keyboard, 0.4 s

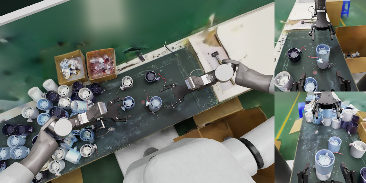R 127 848 174, -85 42 -32, -35 0 94, 70. L -49 817 126, 87 38 32, 34 1 -94, 70. Camera 983, 0 97 23, 100 0 0

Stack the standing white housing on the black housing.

L> a136 r31 w10 k3 q5 j6
